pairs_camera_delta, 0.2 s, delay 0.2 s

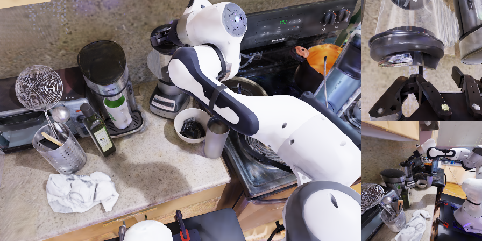R -62 -280 773, -52 -20 83, -80 47 -38, 57. Camera 832, 0 -60 -80

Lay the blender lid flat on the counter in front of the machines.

position x=-7 y=-15 z=+26 rotation rx=+1.4 ry=+2.2 rz=+0.6 grip=-1
